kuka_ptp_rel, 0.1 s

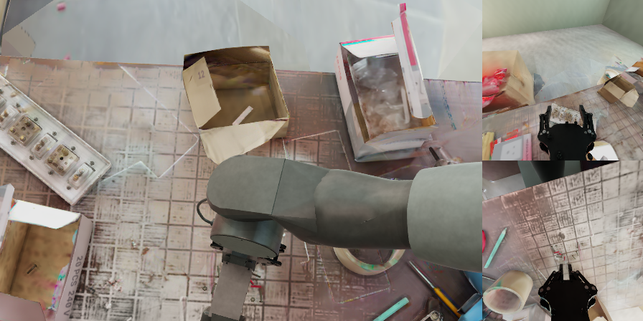R joints 108 11 -127 -102 14 1 55, 321 -16 26, 1 0 -100, 22 98 0, 12. L joints 12 64 -22 -125 -81 54 13, 471 333 212, 80 -23 -56, -26 -96 2, 70. Camera 149 -22 949, 31 3 -95, 9 -100 0

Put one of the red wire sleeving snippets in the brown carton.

R: PTP_REL {A1 -0.09, A2 -0.03, A3 0.04, A4 0.14, A5 0.04, A6 -0.21, A7 0.03}
R: GRIP(10.6)
